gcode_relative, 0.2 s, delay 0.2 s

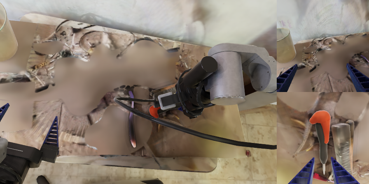R 300 -107 66, 0 -1 -100, 98 20 0, 35. L 241 314 203, 92 -27 -28, -29 -96 -2, 103. Camera 137 198 694, 30 -25 -92, -7 -97 24

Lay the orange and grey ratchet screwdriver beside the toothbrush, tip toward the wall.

T1 G91 G1 X0.9 Y4.7 Z-25.3 A0.0 B0.0 C-0.1 S36.2
